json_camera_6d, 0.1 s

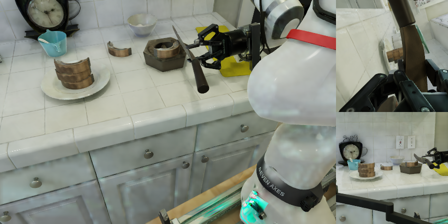R 67 -172 753, -94 28 -20, -17 -88 -44, 36. Camera 714, 1 -73 -69
{"arm": {"position": [0.067, -0.172, 0.753], "rotation": [0.299, 0.383, -0.874, -0.169, -0.880, -0.443], "gripper": 0.036}}

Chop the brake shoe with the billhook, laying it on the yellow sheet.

{"arm": {"position": [0.070, -0.182, 0.756], "rotation": [0.305, 0.376, -0.875, -0.195, -0.875, -0.444], "gripper": 0.000}}
